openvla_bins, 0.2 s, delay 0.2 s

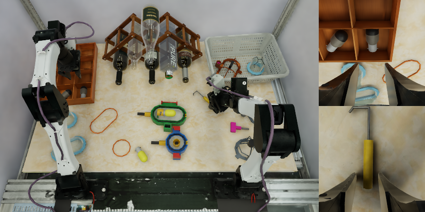R 244 -11 1068, -45 -13 88, 75 -59 30, 33. L -372 -134 1027, 2 26 97, 100 -10 1, 40. Camera 957, -4 -48 -87

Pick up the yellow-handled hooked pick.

127 128 127 128 126 128 93 128 126 126 129 128 128 115
